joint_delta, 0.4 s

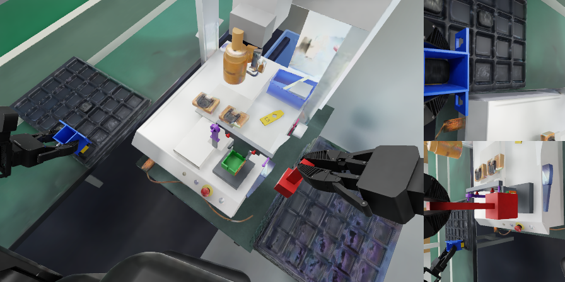R joints 61 -106 -110 -128 65 -73 -11, 324 -135 355, 27 63 -73, -92 39 -1, 10. L joints 16 139 -64 -124 103 -46 -15, 332 494 105, 68 -21 -71, -29 -96 0, 50. Camera 160 -9 711, 42 12 -90, 26 -96 0

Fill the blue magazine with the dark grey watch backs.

R500500500500500500500490 L498500498500499495500487
